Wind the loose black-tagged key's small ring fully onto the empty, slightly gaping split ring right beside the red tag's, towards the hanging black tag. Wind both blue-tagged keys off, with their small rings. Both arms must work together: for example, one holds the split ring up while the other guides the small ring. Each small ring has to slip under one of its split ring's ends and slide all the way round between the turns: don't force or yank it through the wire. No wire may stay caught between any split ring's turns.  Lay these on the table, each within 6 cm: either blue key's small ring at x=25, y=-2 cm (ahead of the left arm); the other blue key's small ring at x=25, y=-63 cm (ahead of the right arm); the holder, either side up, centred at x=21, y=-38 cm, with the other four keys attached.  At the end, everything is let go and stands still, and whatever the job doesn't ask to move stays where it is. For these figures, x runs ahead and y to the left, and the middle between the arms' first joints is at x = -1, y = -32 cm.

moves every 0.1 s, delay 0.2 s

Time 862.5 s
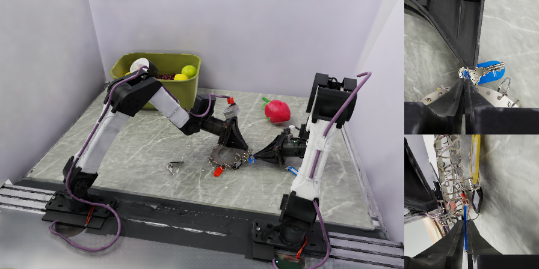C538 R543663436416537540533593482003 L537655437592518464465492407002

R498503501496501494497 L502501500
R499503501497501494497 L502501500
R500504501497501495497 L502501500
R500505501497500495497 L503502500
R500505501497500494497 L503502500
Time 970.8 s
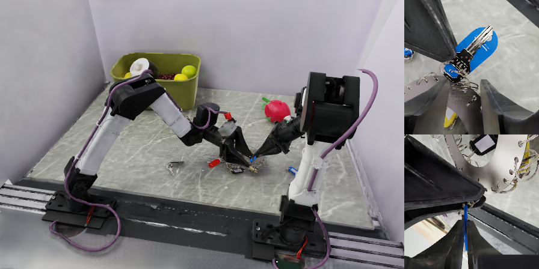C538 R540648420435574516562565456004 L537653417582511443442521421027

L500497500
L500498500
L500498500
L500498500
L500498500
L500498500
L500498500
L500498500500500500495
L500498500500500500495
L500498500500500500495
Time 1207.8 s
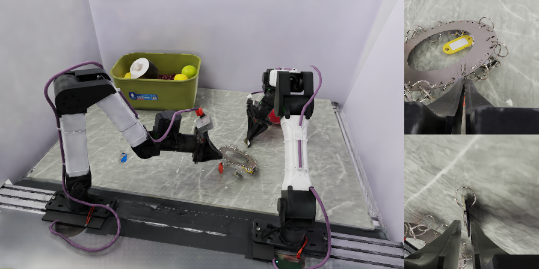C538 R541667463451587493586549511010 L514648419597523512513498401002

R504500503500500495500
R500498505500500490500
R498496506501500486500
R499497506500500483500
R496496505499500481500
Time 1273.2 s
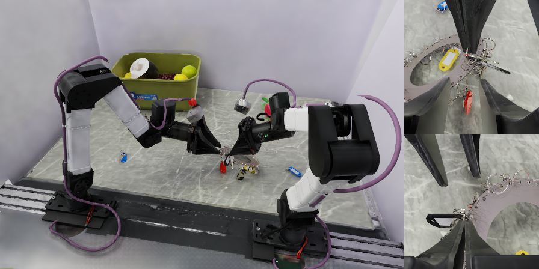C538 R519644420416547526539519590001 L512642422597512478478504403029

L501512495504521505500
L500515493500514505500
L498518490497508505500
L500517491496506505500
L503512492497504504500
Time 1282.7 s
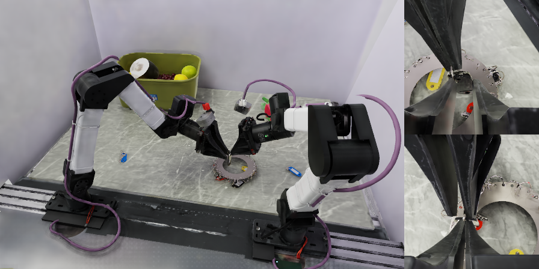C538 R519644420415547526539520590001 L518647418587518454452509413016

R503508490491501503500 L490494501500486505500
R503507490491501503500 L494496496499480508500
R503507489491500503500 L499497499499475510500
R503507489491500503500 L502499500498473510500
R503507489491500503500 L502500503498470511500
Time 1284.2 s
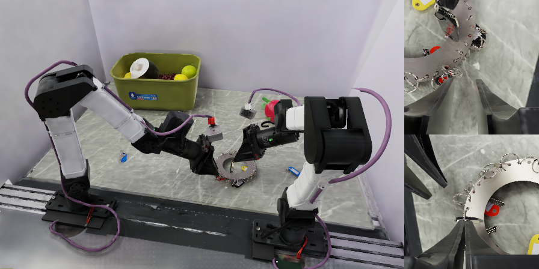C538 R521648416414547521540537584001 L510655408585552509516491402020

R500501497 L500489510500466508500
R500501498 L499490509500466508500
R500501498 L496495508500468509500
R500501498 L493500509499470510500
L492503509500473510500
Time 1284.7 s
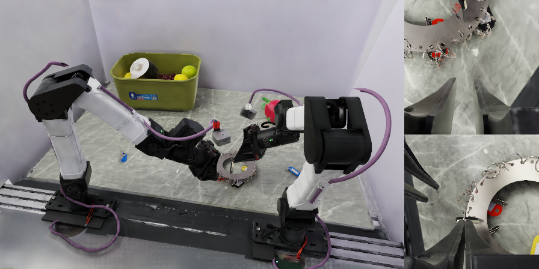C538 R521648415413546520540538583001 L510655405570564531546492412017

L491503508500475510500
L493502506501476509500
L494500506502477508500
L495498508503482506500
L495496510504487503500
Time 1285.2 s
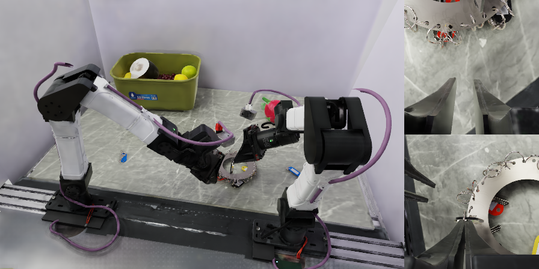C538 R521648415413546520540538583001 L509658403552574543567495426017

L496494511505491502500
L499493511506493500500
L502492510506494499500
L504491510506495499500
L504491509505496499500
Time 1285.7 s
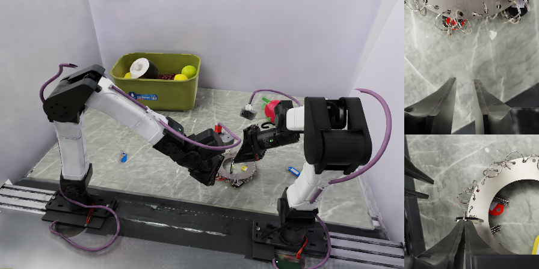C538 R521648415413546520540538583001 L507659403544577546574498433017

L503494507504497499500
L500498504503498500500
L499500502
hold
hold
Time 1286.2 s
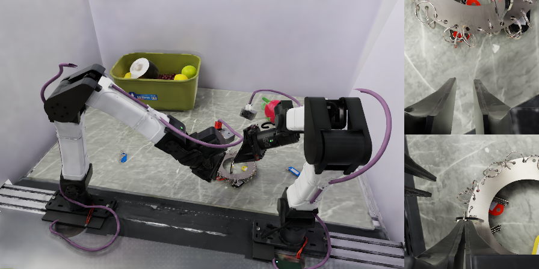C538 R521648415413546520540538583001 L508657405543574552577500436017

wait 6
L502502500503499495500
L503504500507496491500
L504505501510494487500
L503508503512492485500
L504506507513491483500
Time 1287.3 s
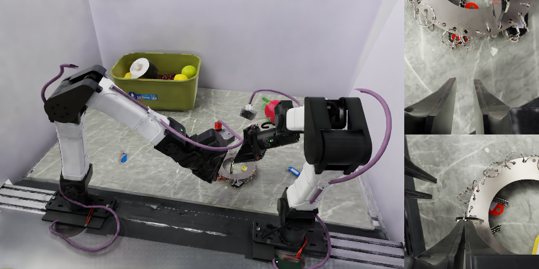C538 R521648415413546520540538583001 L509657405545571555577500437017

L506504509513490481500
L506502509513489480500
L507499509513489479500
L507497509514489479500
L505496510514489479500
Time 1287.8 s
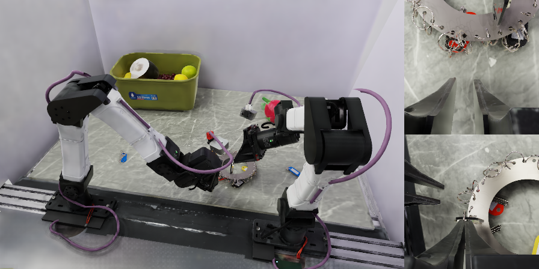C538 R521648415413546520540538583001 L510661405550554567581496442017

L504495510514489479500
L502493510514490480500
L500491509511492485500
L498490507507494490500
L497489506504496493500
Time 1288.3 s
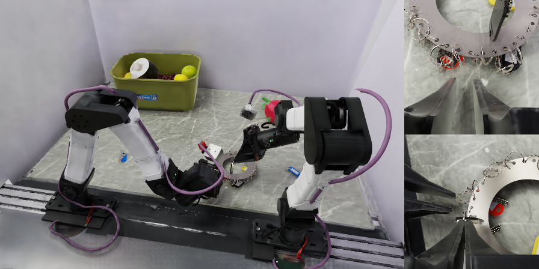C538 R521648415413546520540538583001 L512663406552533579585487449017

L495493504503498496500
L494497503
L493500502
L493501502
L496501501
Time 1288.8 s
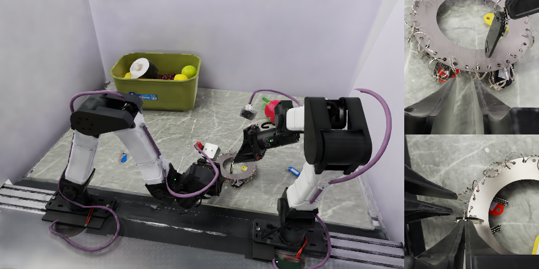C538 R521648415413546520540538583001 L513660407551525582586482452017

hold
hold
hold
hold
L501502502497499497500
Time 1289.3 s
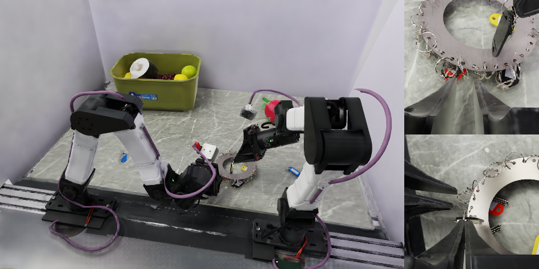C538 R521648415413546520540538583001 L512660408551524583586483452017

L502503504495499494500
L503504506496499494500
L505505506496499495500
L506505506497500496500
L506506507497500498500
L506504505497500498500
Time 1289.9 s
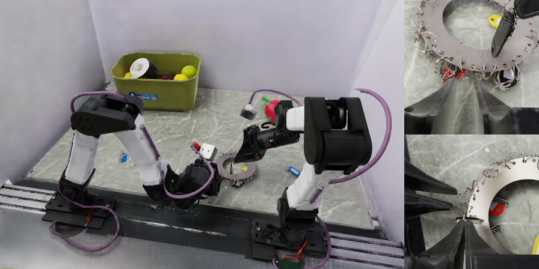C538 R521648415413546520540538583001 L512660408551523583586480452017

L506503504497501498500
L506503502497501498500
L506503502497501498500
L506503502497501498500
L506503502497501498500
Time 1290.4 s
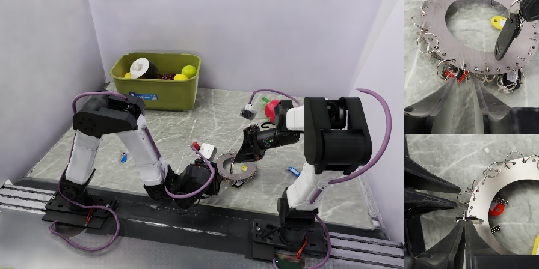C538 R521648415413546520540538583001 L512661409551523583586480453017

L505501501
L505499500
L504497499
L503498500
L501499500
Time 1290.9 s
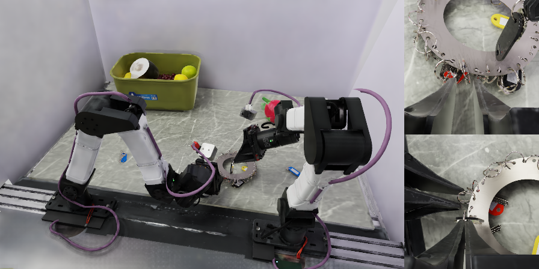C538 R521648415413546520540538583001 L513662410552525582585477453017

hold
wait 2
L498500501501499501495
L497500501501499501495
L497500502501499501493
L497500501
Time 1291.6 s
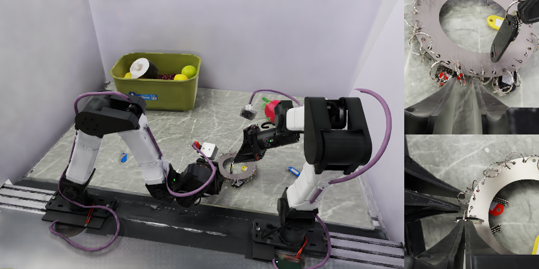C538 R521648415413546520540538583001 L514662409552525581585476453014

L497500501
L497500501
L497500502
L497500501
L497500501
L497500501
L497500501
L497501501
L498501501
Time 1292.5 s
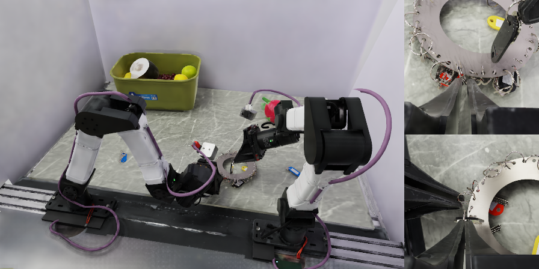C538 R521648415413546520540538583001 L513661409552525582585476453007

L498501501
L498501500
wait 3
L498501500500501500495
L499501500500501500495
hold
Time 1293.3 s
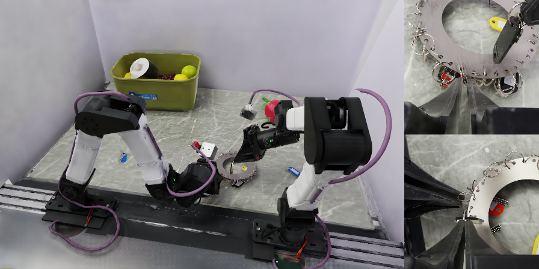C538 R521648415413546520540538583001 L513662410551525582585477454005

L502499500
L502498500
L502498500499500499505
L502499499
L502499499
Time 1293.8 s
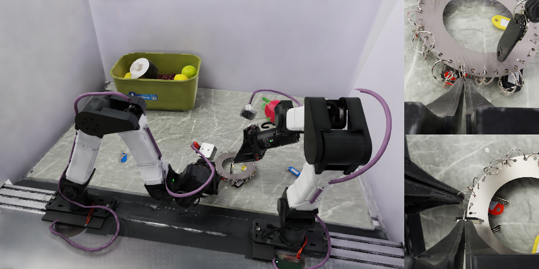C538 R521648415413546520540538583001 L512662410551525582586478453003

L502499500
L502499499
L502499499
hold
L502499500
L502499500
L502498500
L502498500
L502498500
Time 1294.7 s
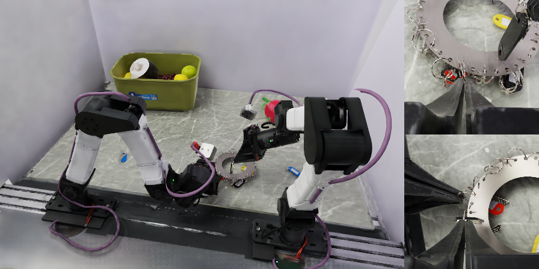C538 R521648415413546520540538583001 L512662410551525582586478454003

L502498500
L502498499
L501498499
L501498499
L501498499
L501498499
L501498500494502503500
L501497500488504506500
L501497500483505509500
L499499499481506511500
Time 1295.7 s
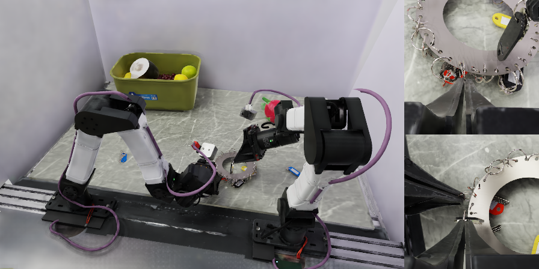C538 R521648415413546520540538583001 L513662410551528581586478453003

L496506497479507513500
L494511496479507515500
L494510495484505512500
L494509494490504508500
L494509493495503506500
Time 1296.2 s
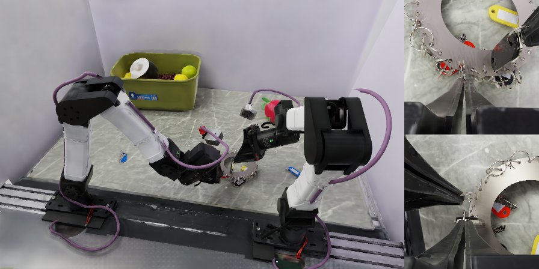C538 R521648415413546520540538584001 L514659412551552569586475454003

L494507495497502504500
L496503497
L497501498
hold
hold
